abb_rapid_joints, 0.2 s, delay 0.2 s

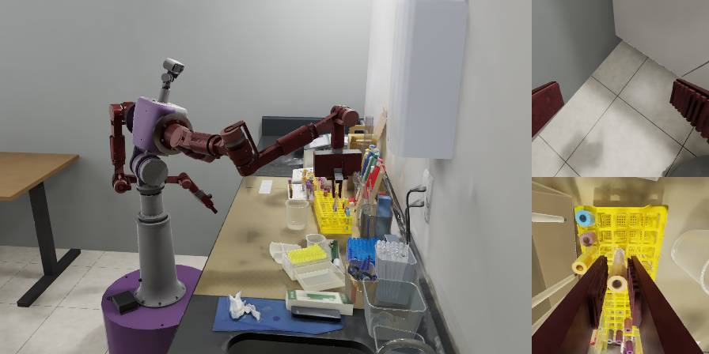R joints 76 8 -37 -69 89 111 108, 391 -807 133, 4 0 -100, -83 55 -3, 15. L joints 76 89 -78 -84 10 47 -15, 514 405 -398, 58 1 -81, -2 -100 -2, 92. Base. Head -42 33. Camera -692 -1941 762, 53 77 -34, 82 -57 0
T_ROB_R: MoveAbsJ [76.4,8.4,-36.8,-68.8,89.5,111.0,107.9], vmax, fine, tool0;
T_ROB_R: g_MoveTo 14.8;
T_ROB_L: MoveAbsJ [75.5,88.6,-77.5,-83.8,9.6,46.5,-15.5], vmax, fine, tool0;
T_ROB_L: g_MoveTo 92.0;
Set_base [0.0,0.0,0.0];
Set_head [-41.9,33.0];

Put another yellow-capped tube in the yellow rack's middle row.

T_ROB_R: MoveAbsJ [75.4,7.0,-37.7,-70.0,89.3,108.8,108.1], vmax, fine, tool0;
T_ROB_R: g_MoveTo 8.6;
Set_head [-41.8,32.9];
